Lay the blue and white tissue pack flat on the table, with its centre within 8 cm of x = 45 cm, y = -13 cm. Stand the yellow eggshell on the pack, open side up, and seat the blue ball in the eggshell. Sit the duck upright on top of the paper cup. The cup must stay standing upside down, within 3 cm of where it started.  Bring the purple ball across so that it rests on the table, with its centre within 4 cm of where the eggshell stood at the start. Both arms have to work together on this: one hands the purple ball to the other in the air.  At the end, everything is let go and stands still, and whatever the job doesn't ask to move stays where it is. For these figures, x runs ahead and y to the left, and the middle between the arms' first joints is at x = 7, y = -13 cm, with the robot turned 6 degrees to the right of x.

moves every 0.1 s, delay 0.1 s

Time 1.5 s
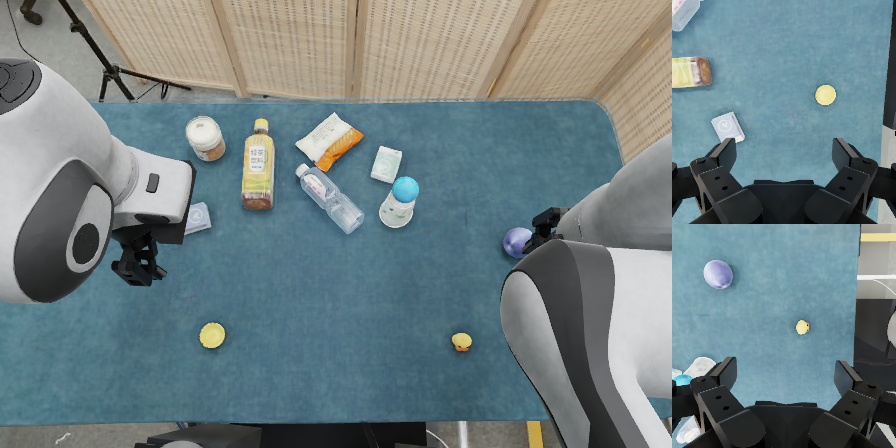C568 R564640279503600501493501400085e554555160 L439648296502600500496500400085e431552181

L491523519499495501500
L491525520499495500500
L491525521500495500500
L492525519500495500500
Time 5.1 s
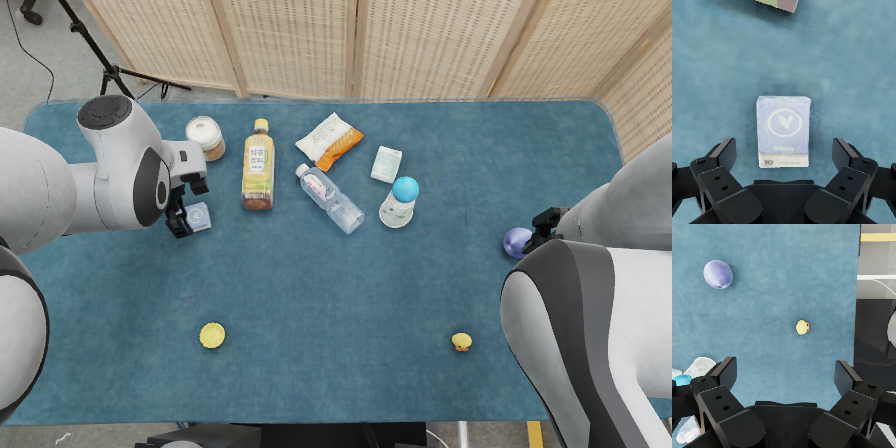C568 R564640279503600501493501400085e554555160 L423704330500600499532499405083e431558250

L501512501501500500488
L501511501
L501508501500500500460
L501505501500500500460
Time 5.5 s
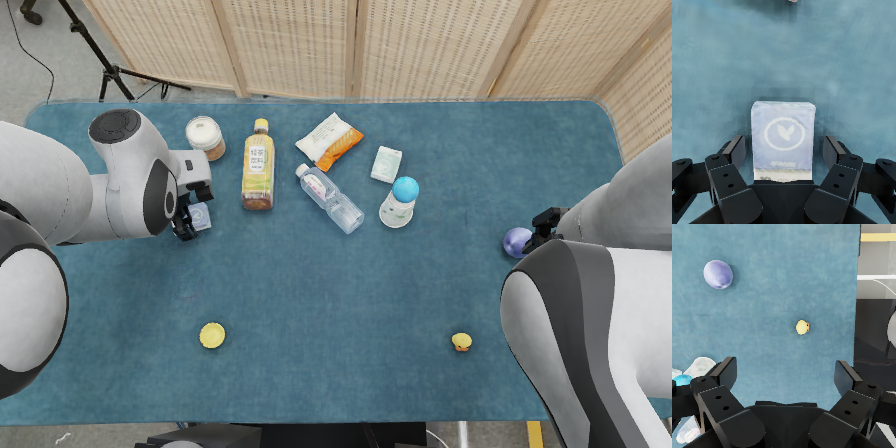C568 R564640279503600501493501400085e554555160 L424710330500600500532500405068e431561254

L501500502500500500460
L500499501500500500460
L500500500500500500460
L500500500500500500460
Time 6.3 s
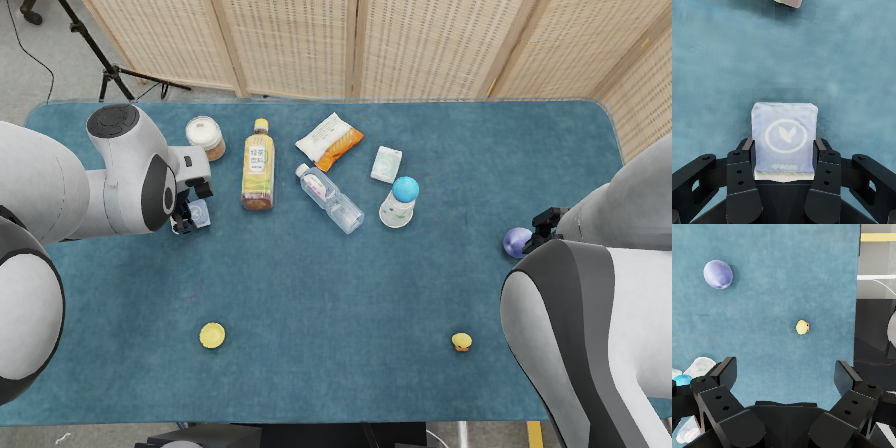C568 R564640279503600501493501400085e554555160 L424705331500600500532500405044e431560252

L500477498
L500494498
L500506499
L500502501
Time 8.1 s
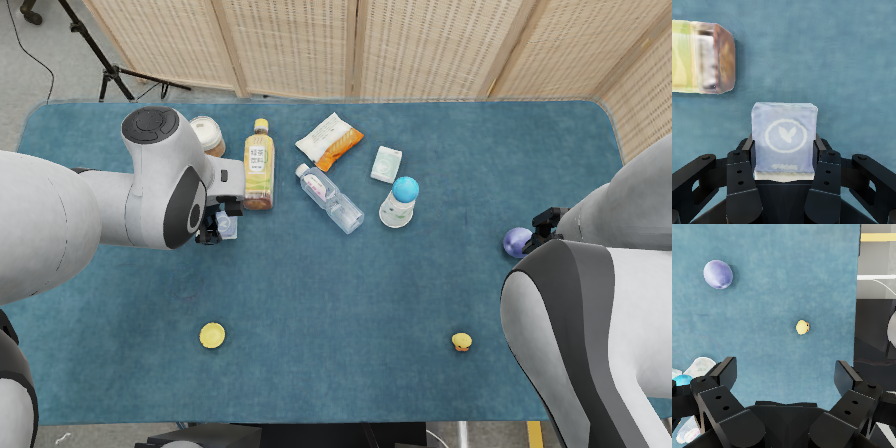C568 R564640279503600501493501400085e554555160 L443697321500600500507500400044e436553240

L528501486500511500490
L529500486500511499490
L529501487500511499490
L529501486501510499490
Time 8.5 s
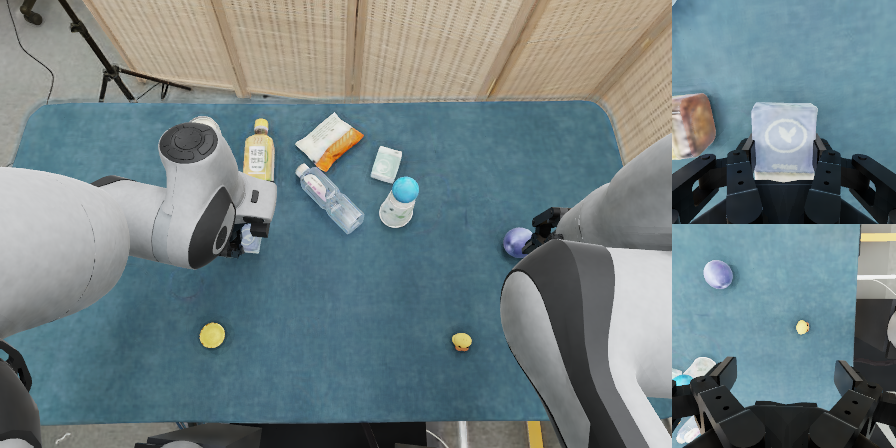C568 R564640279503600501493501400085e554555160 L456697315500600500489500401044e438552237

L529502486500510500490
L529502486500511500490
L529501487500511500490
L529501487500511500490
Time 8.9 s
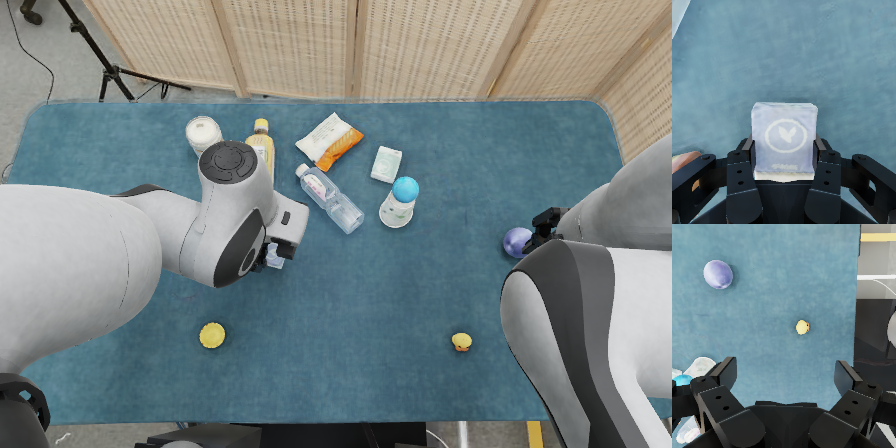C568 R564640279503600501493501400085e554555160 L468698309500600500473500404044e441552235

L529501487501511500490
L528502487501510499490
L528503487500510499490
L528505486500511500490
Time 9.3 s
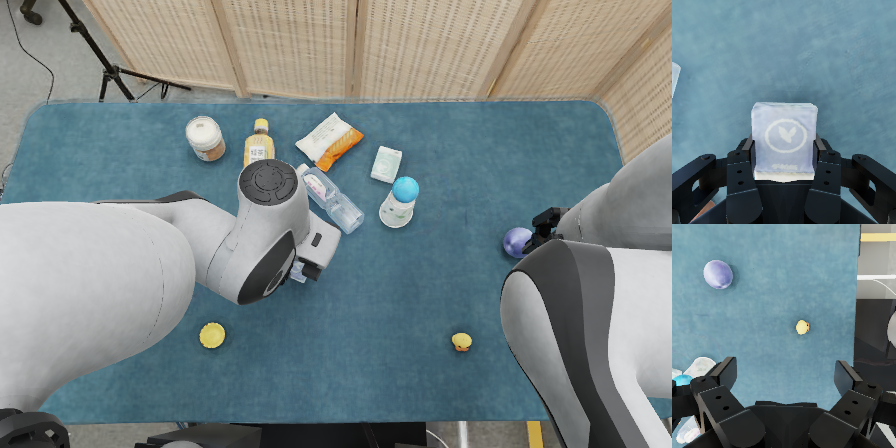C568 R564640279503600501493501400085e554555160 L480699303500600500458500409044e444552234

L518504493500506500490
L514508496500505500490
L512510497500507499490
L517512494500507499490
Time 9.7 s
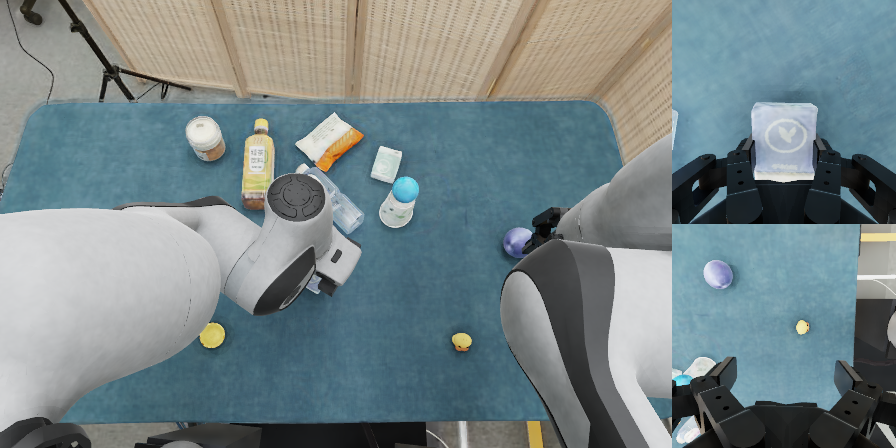C568 R564640279503600501493501400085e554555160 L488701299499600500448500415044e446552235

L511507496500503499490
L503507501500501500490
L501509502
L503512500
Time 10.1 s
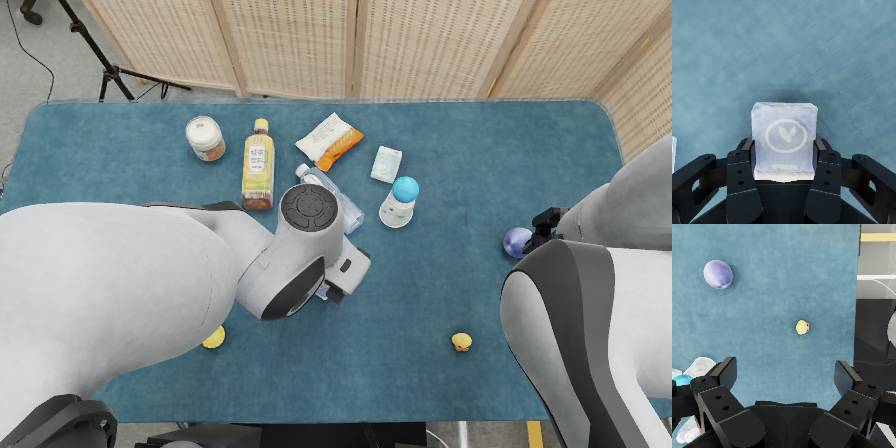C568 R564640279503600501493501400085e554555160 L491704298500600500444500417044e448554238

L504510500500501500490
L503507501
L502507501
L502508501500501499490
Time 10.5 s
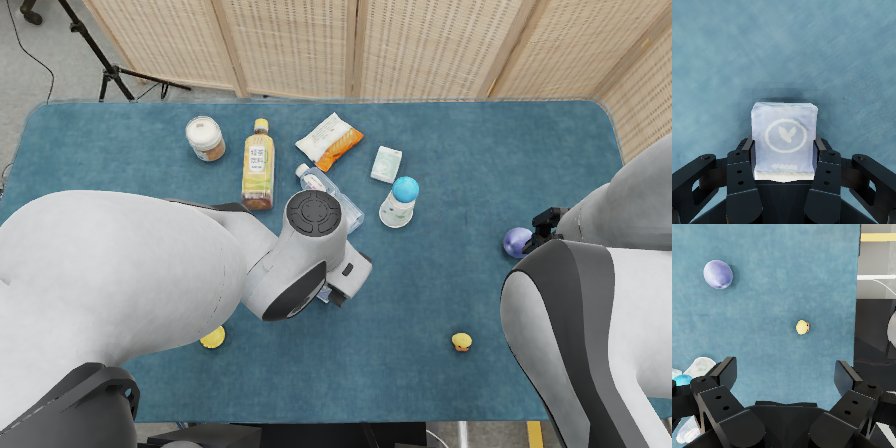C568 R564640279503600501493501400085e554555160 L492707297499600500443499418044e449556242

L502508500
L502504501
L501501502
L501500502
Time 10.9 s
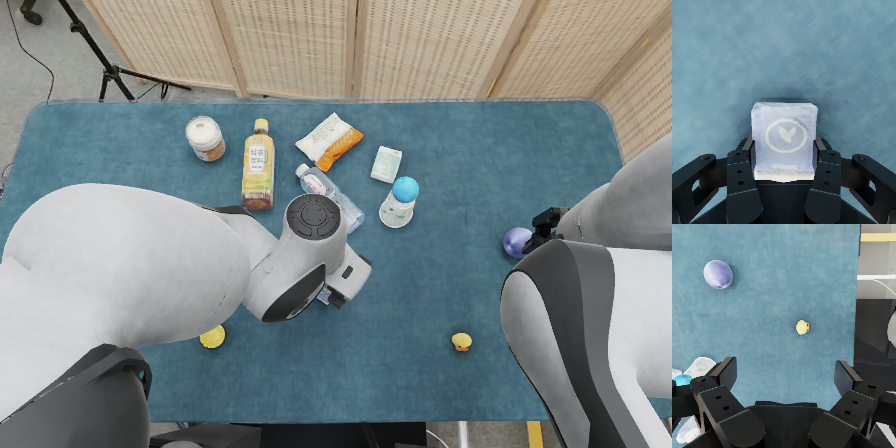C568 R564640279503600501493501400085e554555160 L492710297500600500442500418044e450557244

hold
hold
hold
L501501500500500500514
L501502500500500500509
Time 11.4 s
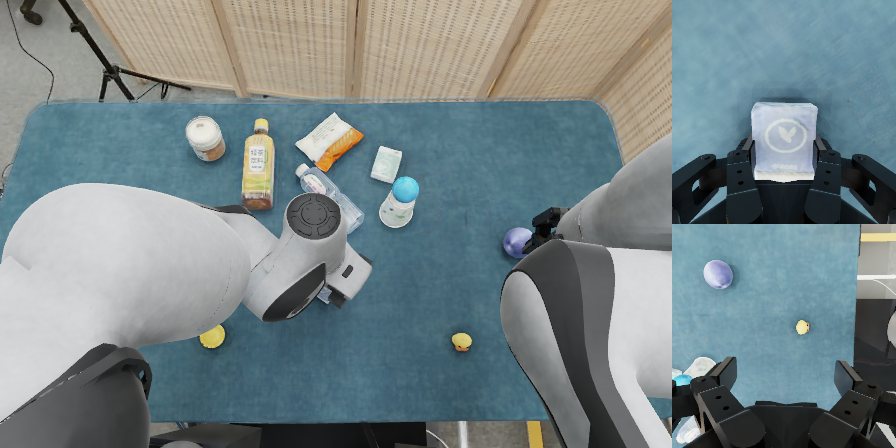C568 R564640279503600501493501400085e554555160 L493710297500600500442500418044e450557244

L501501501500500500519
L500501501500500500514
R506510508500504500500 L500500500500500500516
R513519517500508500500 L500499499500500500509
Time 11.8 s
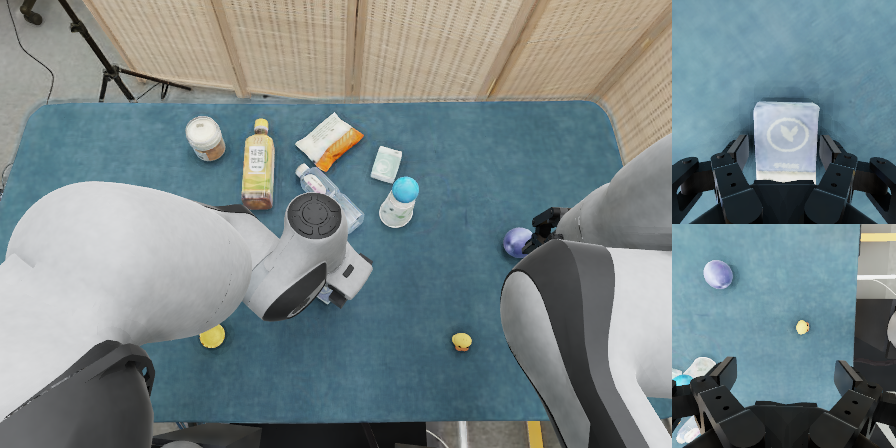C568 R565640279503600501492501400085e554555162 L493710298500600500442500418064e450557243

R516526522500508501500 L497484498500502500508
R515523520500508500500 L494469497499503500500
R508511512500505500500 L494470496
R509514513500505500500 L486481492497506499500
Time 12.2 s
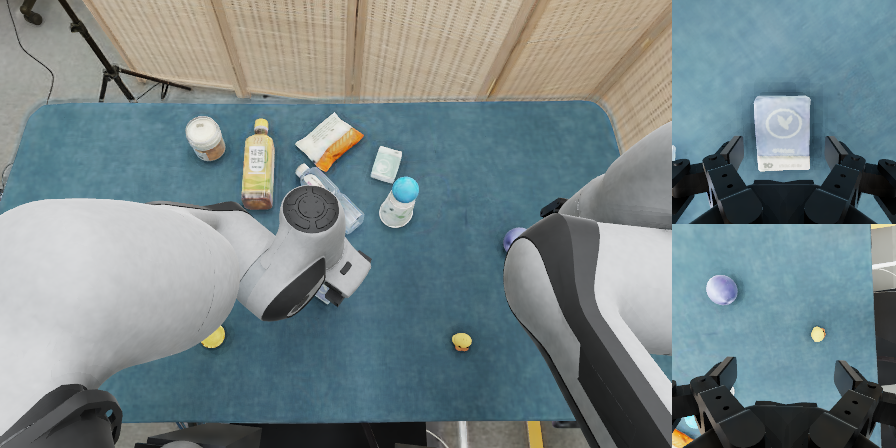C568 R570649287502600501480501402085e554550173 L491702297500600500440500420072e447554238

R512519517500508500500 L479490487495511498500
R516527521500509500500 L468491486495511498500
R515526521500509500500 L469491485496511498500
R514523520500509500500 L473500483495511498500
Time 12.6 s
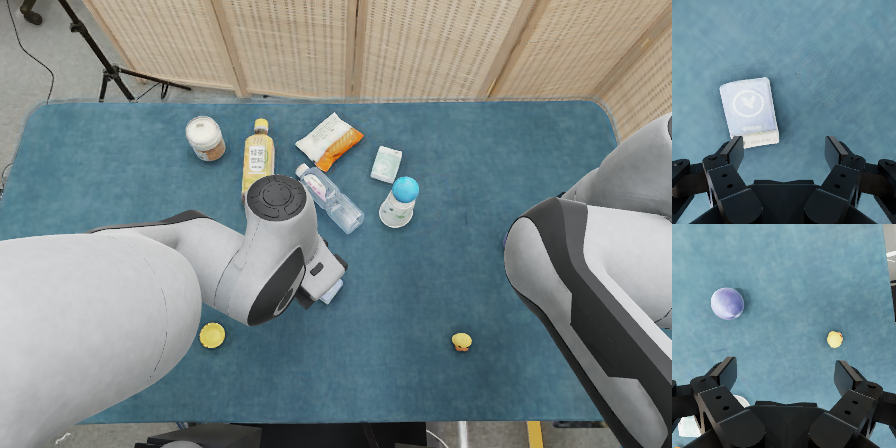C568 R576658293502600501469501405085e556548185 L482697293501600494429496429072e444550228

R514524519500509501500 L472502485495510497500
R514526519500509501500 L470501487496510497500
R513526519500509500500 L470500486496511497500
R512525519500509500500 L471500485496511497500
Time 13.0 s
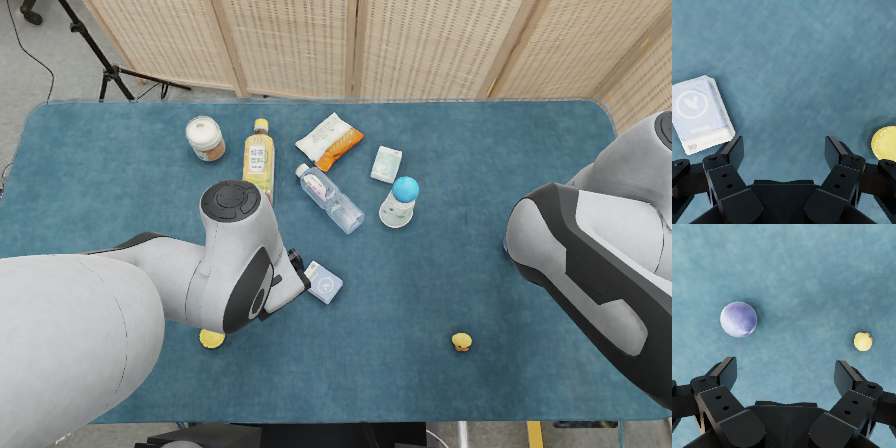C568 R581668301501600500456501410085e559547200 L469698287503599487419495442072e441549224

R513525519500509500500 L471500486496510497500
R514526518500509500500 L471500486496510496500
R513526518500508501500 L470500485496511496500
R511524517500507501500 L473500487497510496500
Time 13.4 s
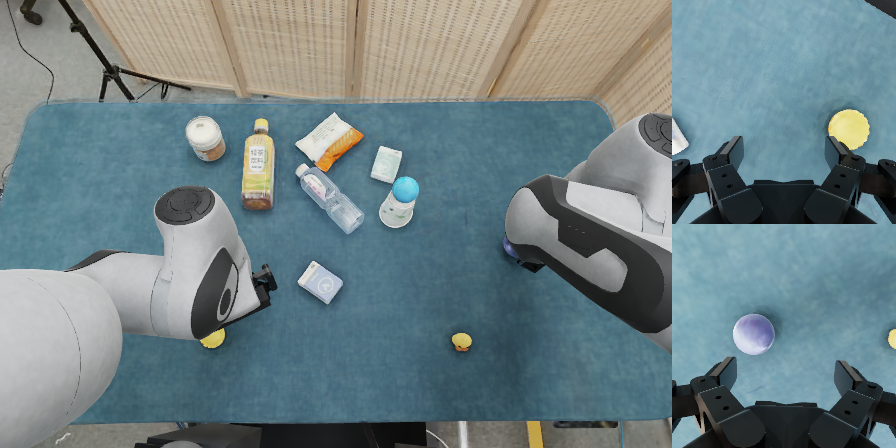C568 R587679308501600500444501417085e562549214 L457699281505598481410496457072e438548220

R509520515500507501500 L478499489497508497500
R507516512500506500500 L483499491498506498500
R503509506 L491499496499503499500
R503507505500502500500 L492499496499503499500
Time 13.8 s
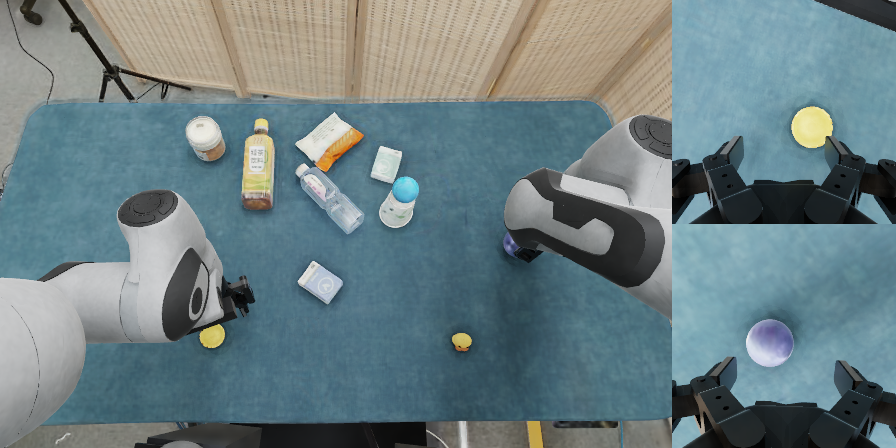C568 R591687313500600500437500423085e565552224 L448699277506597477406498466072e436547218

R504507505500503500500 L491500495498504499500
R504509506 L489499495499503499500
R503509506500502500500 L491499496499503499500
R502506505500502500500 L494499496
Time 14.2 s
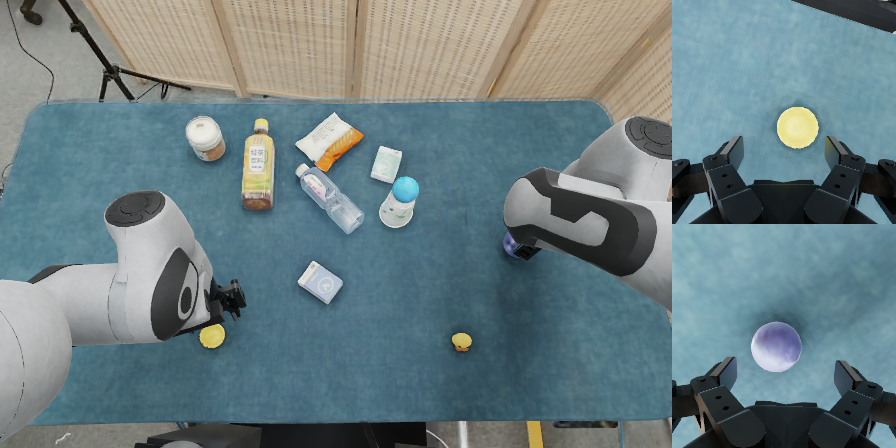C568 R592690315500600500434500425085e566554228 L445699275506597475404498471072e435547217

R502506504500502501500 L494500496499502499500
R502506504500502501500 L493500497499503498500
R503506504500502500500 L493499496
R502504503 L496499498
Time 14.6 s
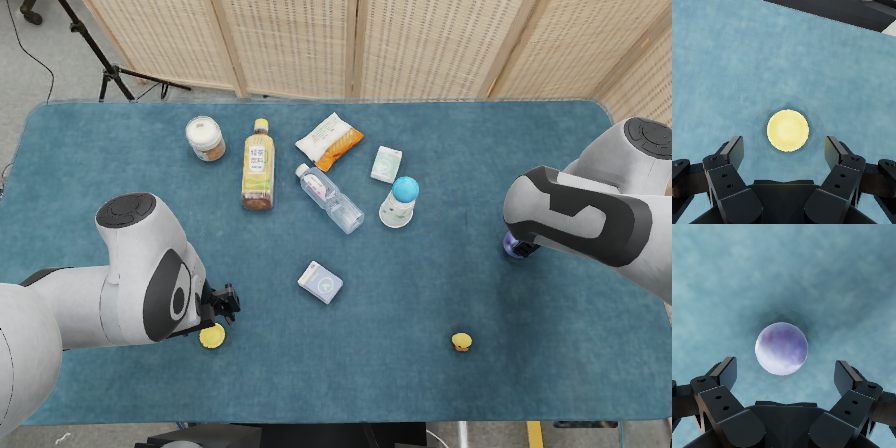C568 R593693316500600500432500427085e567555230 L442699274507596473403500474072e435547217

R500502502
hold
hold
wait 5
R501511500500500500492 L501508498
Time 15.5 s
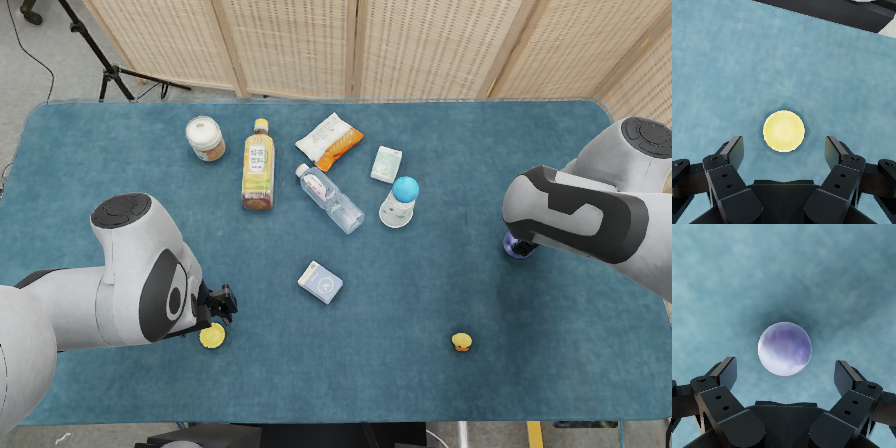C568 R593693317500600500431500427085e567556232 L442699273507596473403500474072e435547217

R501523500500500500492 L502517495
R501528501500500500494 L503523495500500500489
R501524502 L502521496500500500489
R500515502 L502514498501500500491
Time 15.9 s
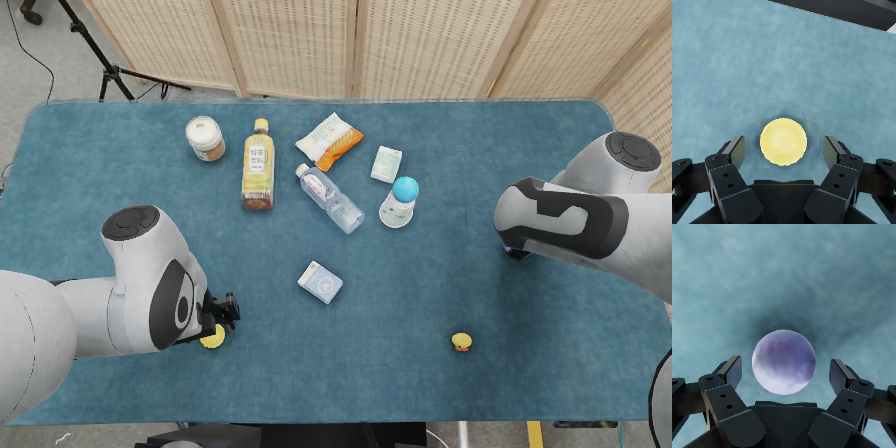C568 R594702317500600499431500427077e569559237 L442705271507596473403500475065e435548223

R500513501 L501512498
R500509500500500501460 L501508498500500500460
R500504501501500501460 L501506500500500500460
R500500501501500500460 L501502502500500500460
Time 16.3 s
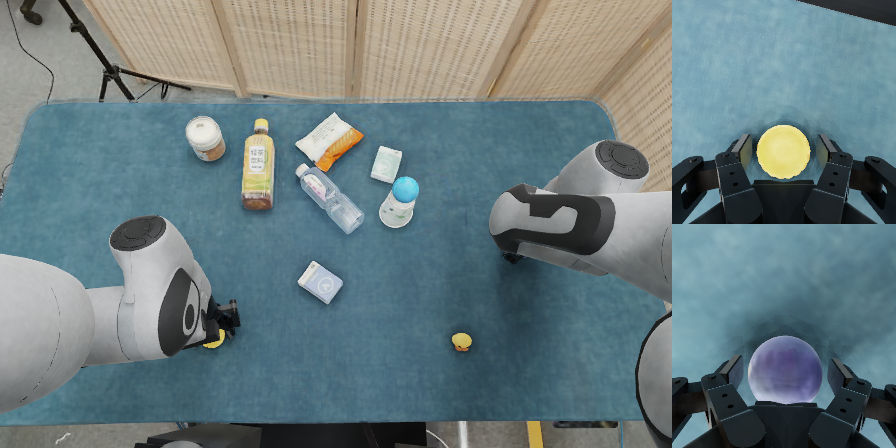C568 R594707317500600499431500428069e570561241 L443709270507596473403500475053e436549228

R499500500500500500460 L500501501500500500460
R498500499500500500460 L500501500500500500460
R499500499500500500460 L500501500500500500460
R499491499500500500460 L500492500500500500460
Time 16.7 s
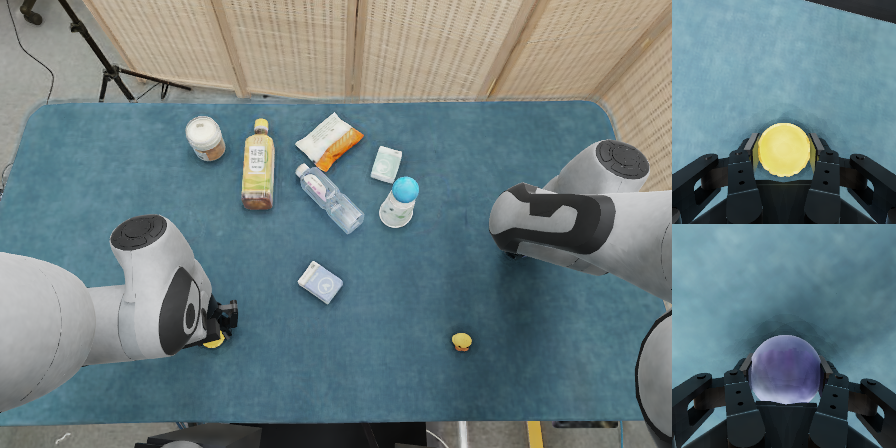C568 R594707317500600500431500427050e570561241 L443709270507596473403500475042e436549227

R499482499500500500460 L500483500
R500468499 L500469500
R500462499 L499462499
R500477499 L498476499
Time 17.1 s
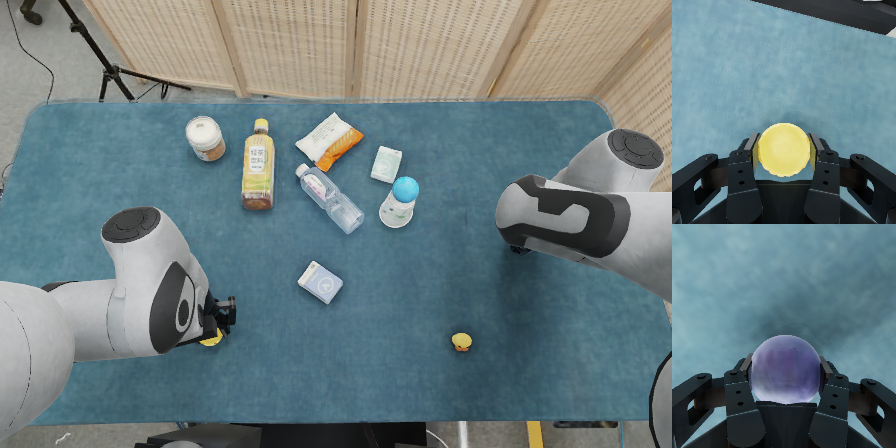C568 R594698318500600500431500427050e568558236 L443701271507596473403500475042e435547219

R499494499 L498493499
R500506499 L498505499
R501502500 L499502501
R500498501 L499498501
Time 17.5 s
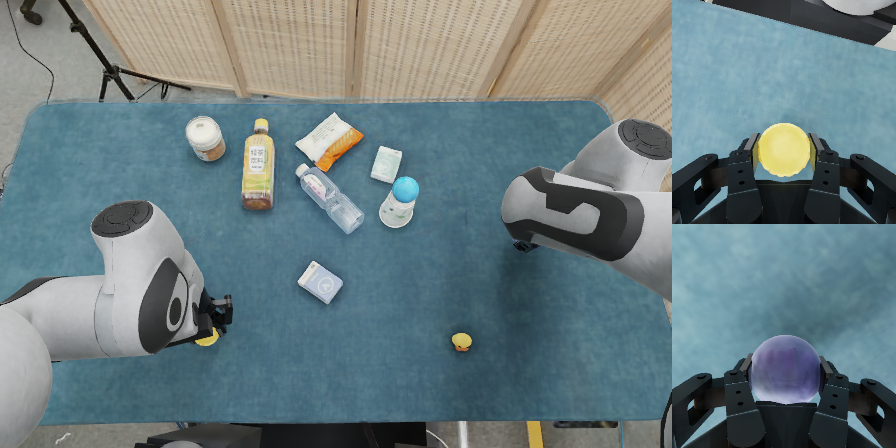C568 R594695317500600500431500428050e568556233 L443698270507596473403500475042e435547212

hold
hold
hold
hold
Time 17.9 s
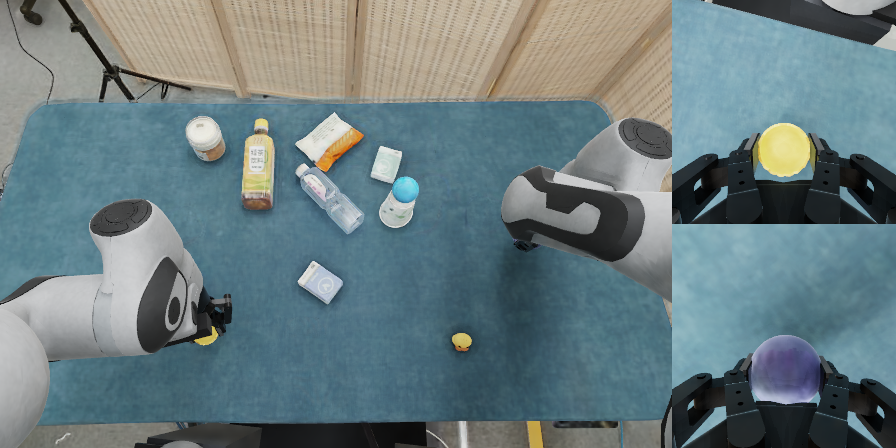C568 R594695317500600500431500427050e567556232 L443697270507596473403500475042e435547211

hold
R489492495500501505490 L511498506500498500490
R477484491500502510490 L522496512500496500490
R470478488500503516490 L531495515500495499490
R471479489500503517490 L530497514500495499490
R473483489499503518490 L527498513500495500490
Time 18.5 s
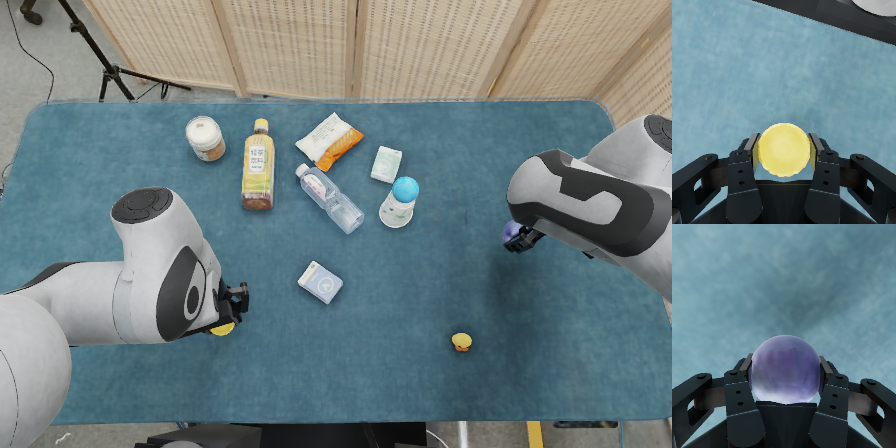C568 R584688314485599499429488430050e566553226 L451695275508596474405500469042e436547213

R471483490499504518490 L528498514500495500490
R469482490500504518490 L529498514499495500490
R471483489500503518490 L528498514499494499490
R471484488499503518490 L528499514500494499490
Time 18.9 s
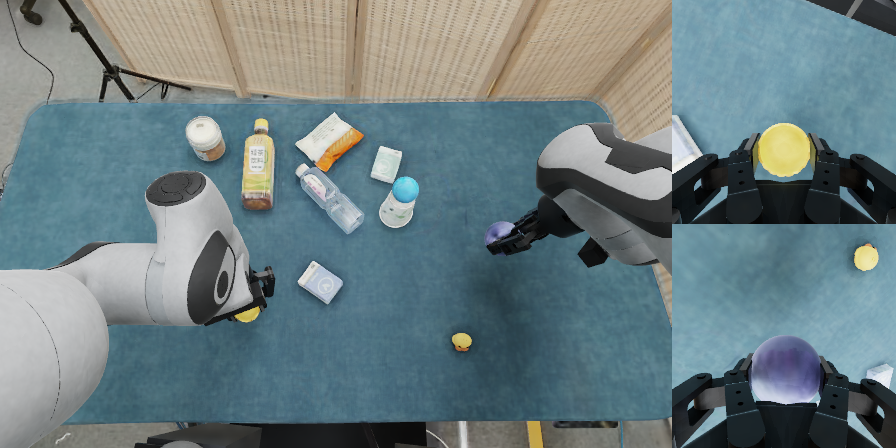C568 R572680309460591499431469435050e565551221 L462694281510596475408499462042e438547218

R471484489498503518490 L529500514500495499490
R470484490499503517490 L529501513500495500490
R470485489499503517490 L528500515499495500490
R470487489498503517490 L528500514500495500490
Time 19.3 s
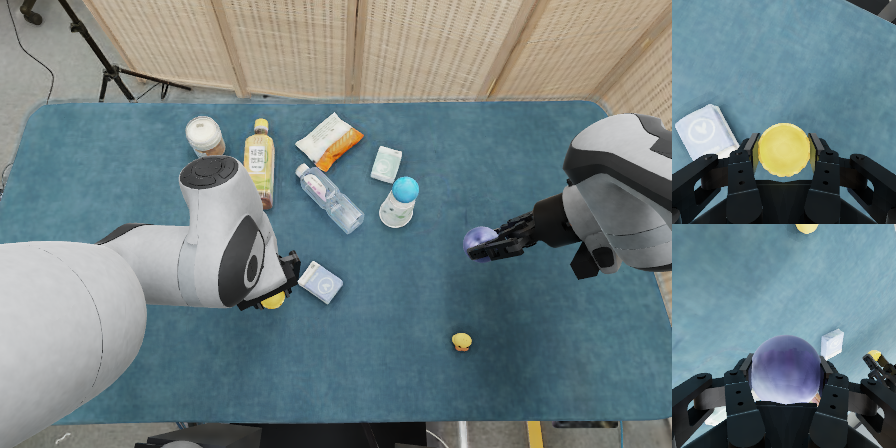C568 R560674304437578498439450439050e565550218 L473694287512596476411500455042e440548224

R470487489498503518490 L528501514499495499490
R470487490498503518490 L529504513499495499490
R470488489498503517490 L528506514500495499490
R473490490498502516490 L524509512500495500490
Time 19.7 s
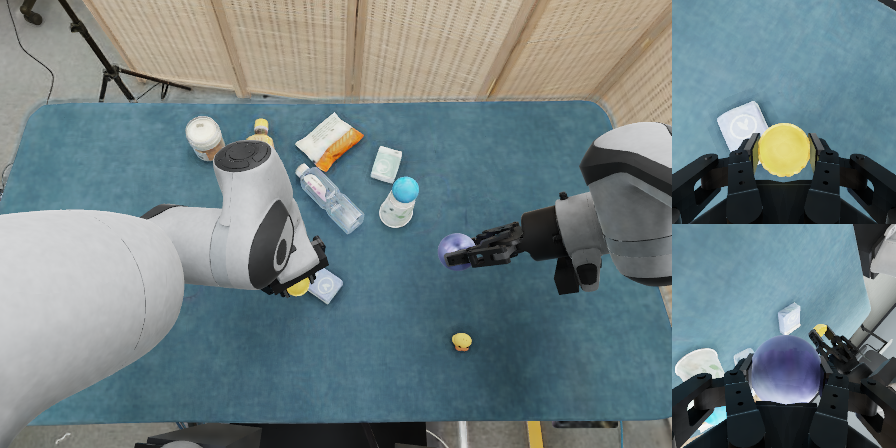C568 R547668299419559498452432444050e565550217 L484694292514596476415500448042e443550230

R477493492498502513490 L519510508500496500490
R482495495498502511490 L514511507
R490497498500501506490 L509507505500499499490
R492497499500501505490 L505507502
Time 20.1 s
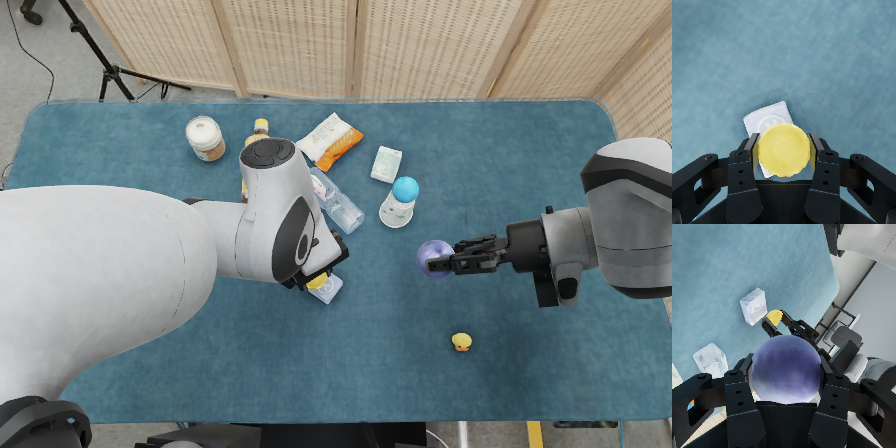C568 R538665295410544498463423448050e566550219 L491698296515596477417500444042e445553237

R491497498499501505490 L503508501
R490498497499501506490 L503511501500499500490
R492499498500501504490 L504510501
R493498499500501504490 L504507501
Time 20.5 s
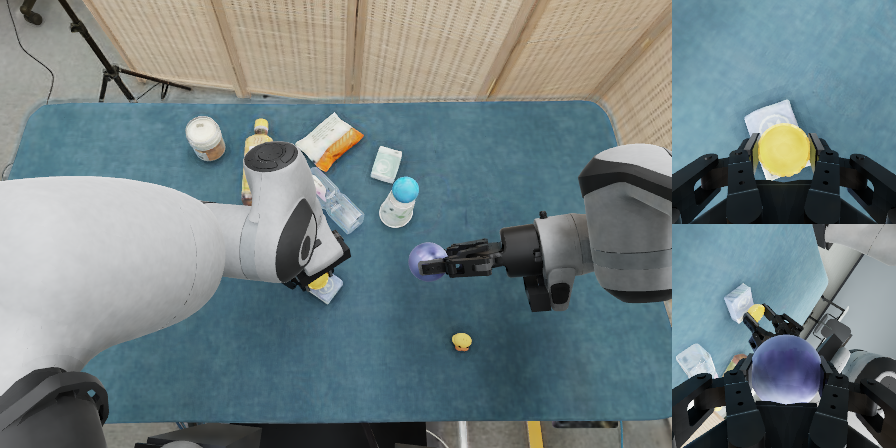C568 R534663294407538498468420449050e566550219 L492701296515596477418500443042e446554240

R492498499500501504490 L504506501
R493498499500501504490 L503507501
R493499499500501504490 L504507501
R496500500 L503505501
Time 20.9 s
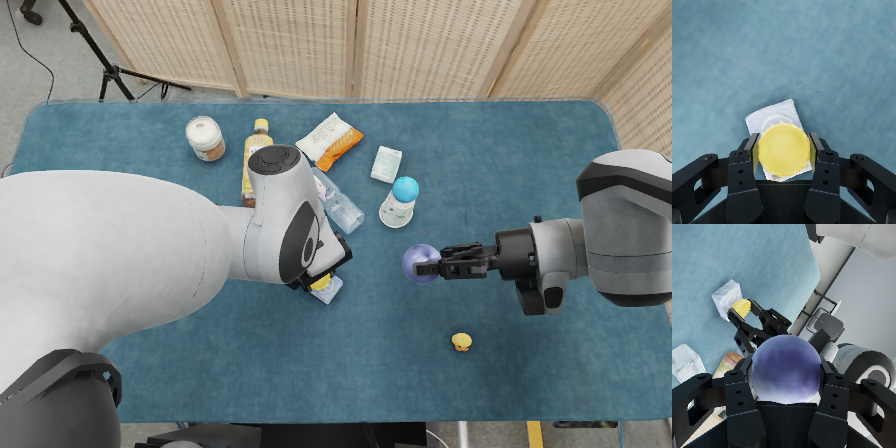C568 R532662293406533498472418450050e566551220 L492703297515596477418500443042e447555242

R498501501 L502502500
R499501502
R499500502
R499500502
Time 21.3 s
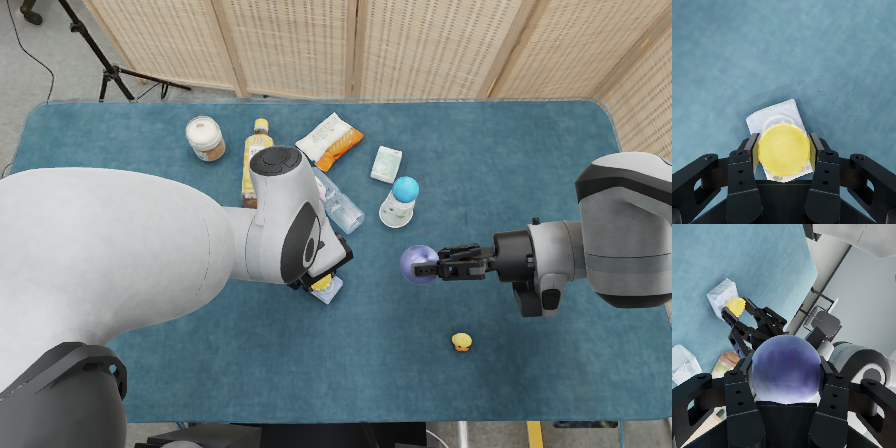C568 R531662292405531498473417451050e566551220 L493704297515596477418500443042e447556243

hold
hold
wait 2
L501501500500499500514
L501501500500499500508
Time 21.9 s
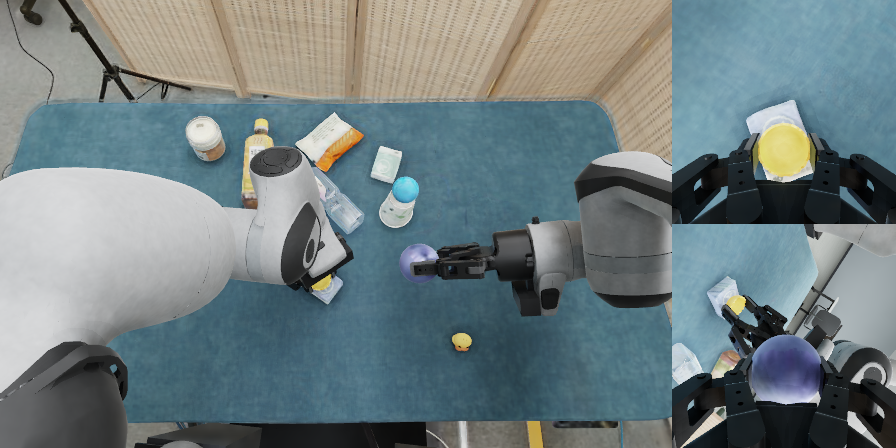C568 R531662293405531499473417450050e566551220 L493704297515596477418500443042e447556243

L501501500500500500519
L500501500500500500514
L500499501500500500512
L500498501500500500506
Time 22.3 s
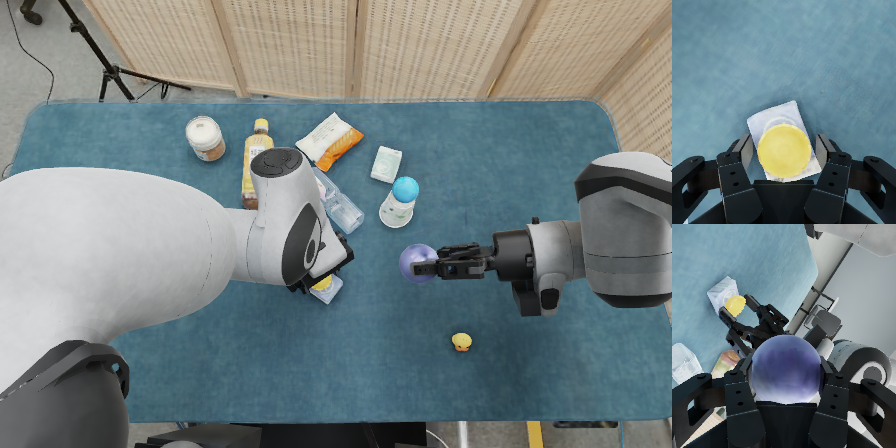C568 R531662293405531499473417450050e566551220 L493704297516596477418500443059e447556242

L500484500500499497500
L500469499500497494500
L501460498501495488522
L503463496502493485522
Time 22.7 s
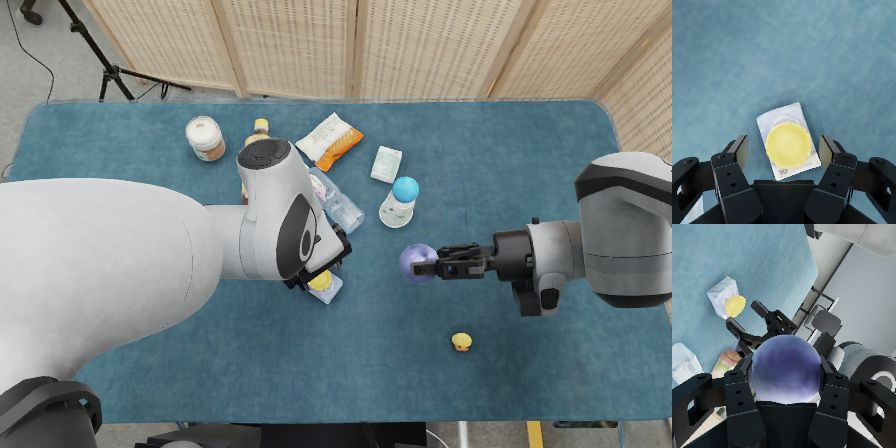C568 R531662293405531499473417450050e566551220 L494696297523595479420506440064e445553237

L505468495502492483519
L507467495501493483510
L510465495501494483500
L509466495501494483500
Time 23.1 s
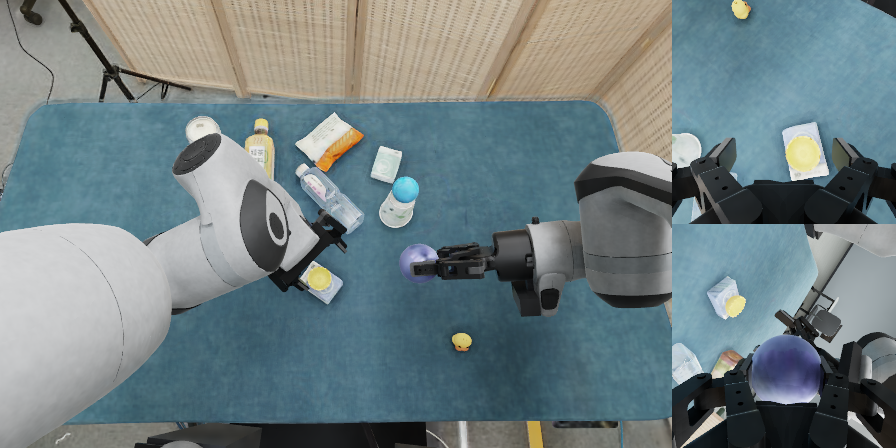C568 R531662293405531499473417450050e566551220 L496681296547587485431525432085e441548222

L510468494500493483500
L511467494500493483500
L513468494500494483500
L516469494500494482500
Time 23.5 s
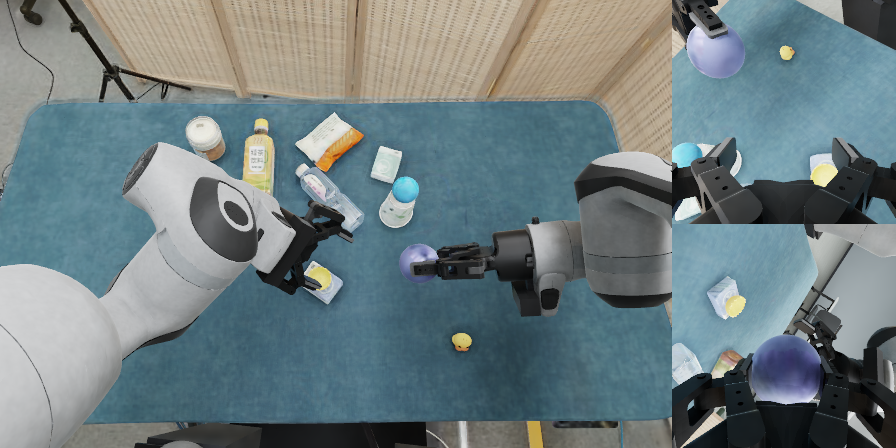C568 R531662293405531499473417450050e566551220 L501667295568573491447541426084e438547211

L521474495499495482500
L525479495499495483500
L527489497499496485500
L524497498499496487500
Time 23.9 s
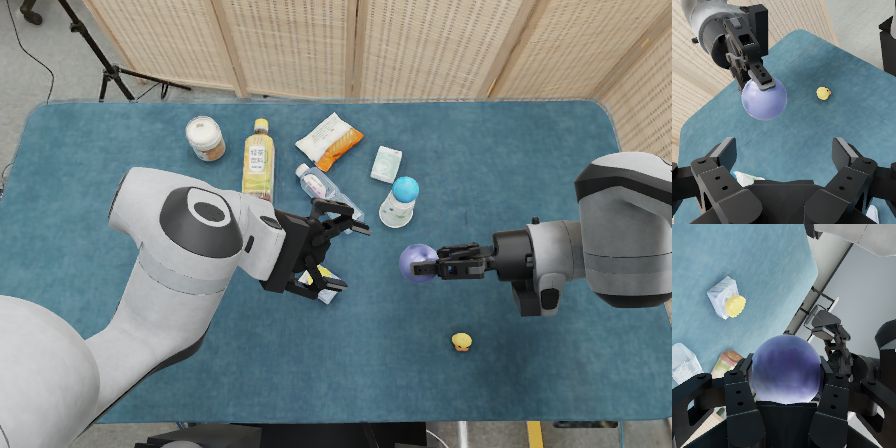C568 R531662293405531499473417450050e566551220 L510657293584554497464551422084e437547207

L520501500499497490500
L511499501500499494500
L509499501500499495500
L509501500499499494500
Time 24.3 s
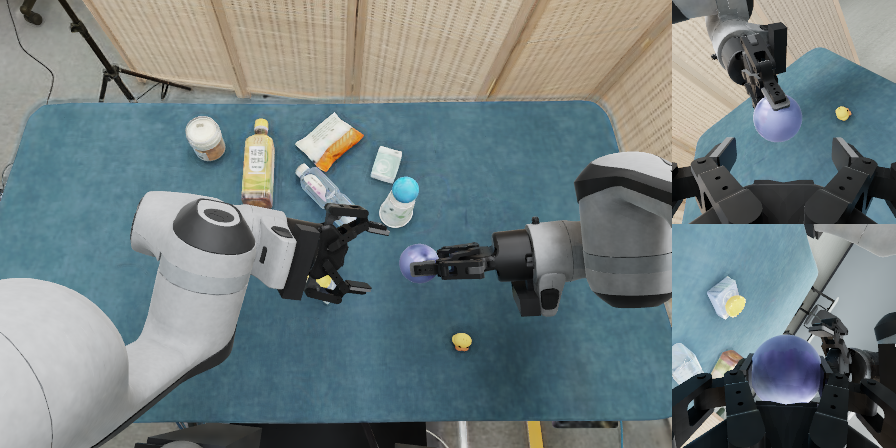C568 R531662293405531499473417450050e566551220 L517657293590543499474554420084e438547212

L511504499499499494500
L509502500499499496500
L508499501500499496500
L507500500500499496500
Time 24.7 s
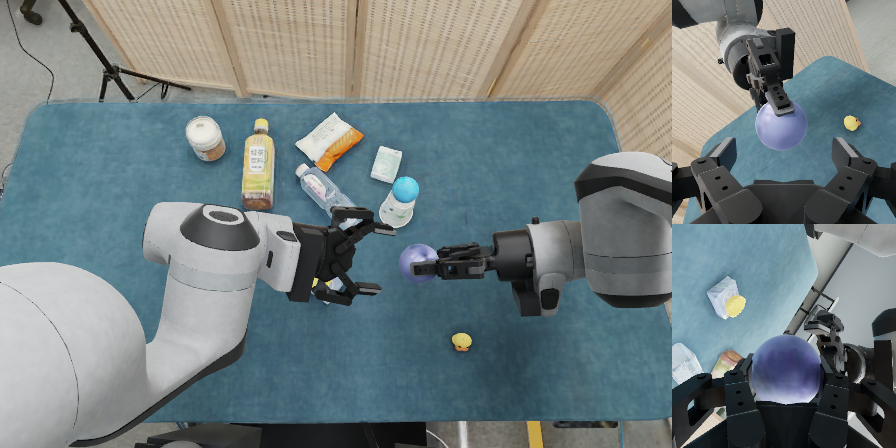C568 R531662293405531499473417450050e566551220 L521658293593536500479555419084e439547216

L507503500500499496500
L507502500500500497500
L505500500
L502499501
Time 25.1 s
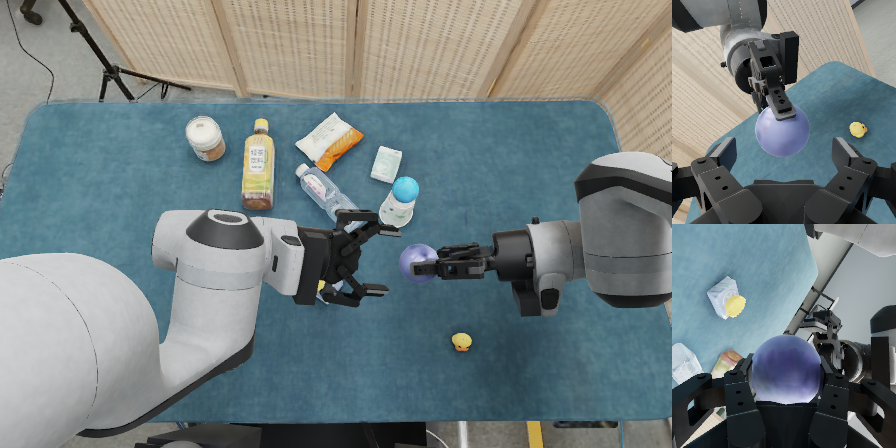C568 R531662293405531499473417450050e566551220 L523659293595532501482555419084e440548219

hold
hold
L509502500
L517504500
L517505500
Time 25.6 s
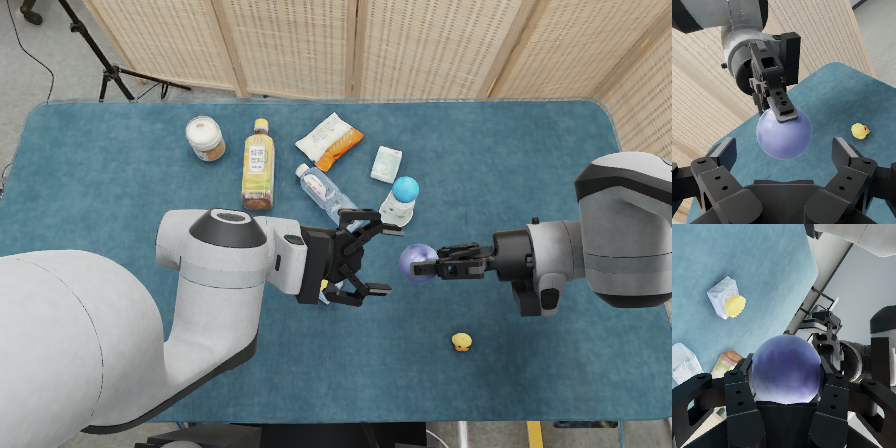C568 R531662293405531499473417450050e566551220 L526659293595532501482555419084e440548220

L513504502500499500492
L509503502500499499492
L511504500500500500494
L508503500
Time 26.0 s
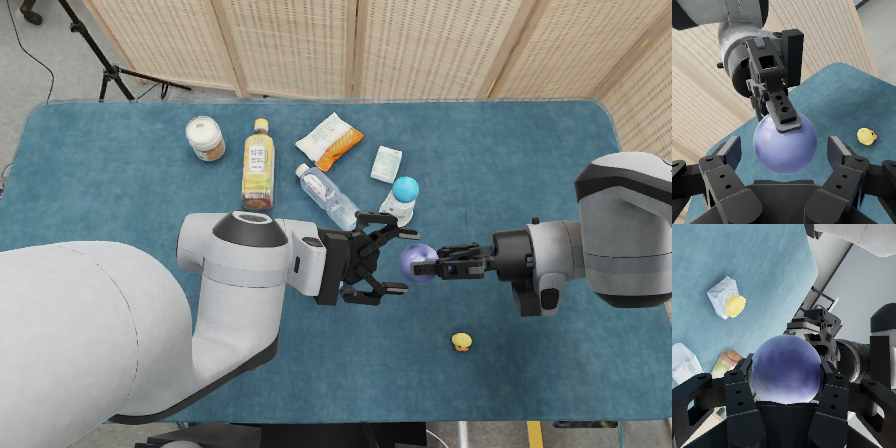C568 R531662293405531499473417450050e566551220 L531661293595531501483555418076e442549223

L506501501
L506501500
L508503500
L507502501
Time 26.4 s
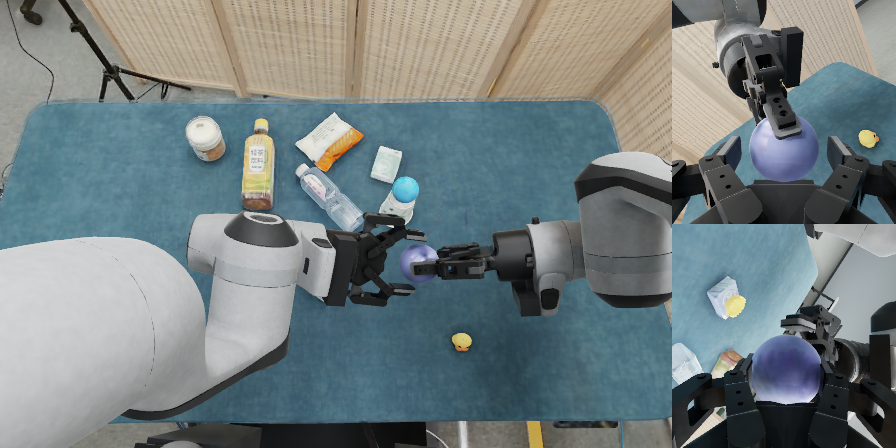C568 R531662293405531499473417450050e566551220 L534662293595532501483555418076e443549225

L505502501500500500460
L503501500500500500460
L502500500500500500460
L501500500500500500460
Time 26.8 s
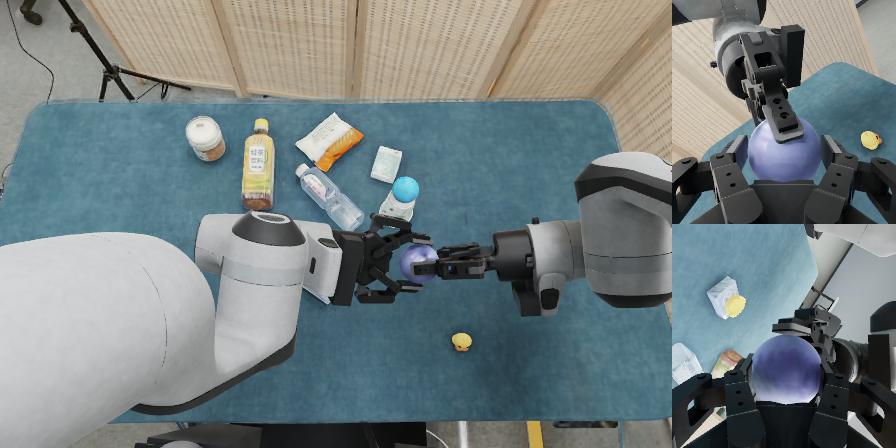C568 R531662293405531499473417450050e566551220 L535662293595532501483555418060e444549226

L501499500500500500460
L502499500500500500460
L501499500500500500460
L501499500500500500460
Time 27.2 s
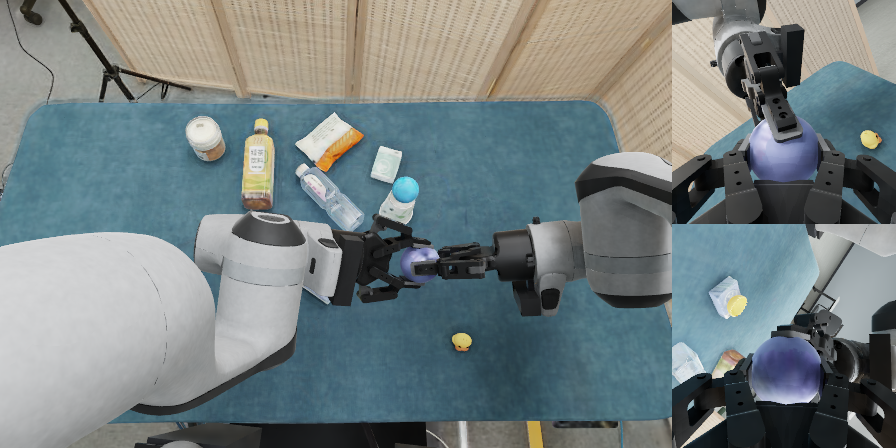C568 R531663293405532499473418450050e566551220 L535662293595532501483555418049e444549226

hold
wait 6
R500499499500499500529
R500499499500499500529
R500499499500500500529
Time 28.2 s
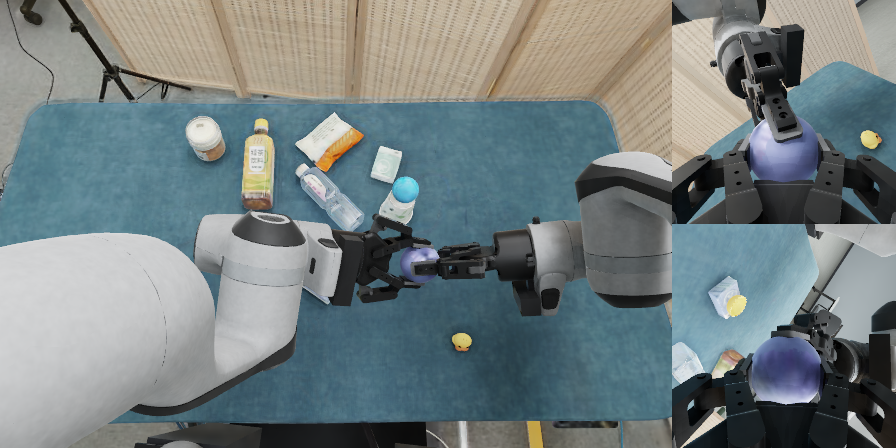C568 R531662293405531499473418450053e566551220 L535662293595532501483555418049e444549226

R501501500500500500522
R513498502500501499513 L490498500
R522494502 L481494500
R529492503500500492500 L469491498502502504490
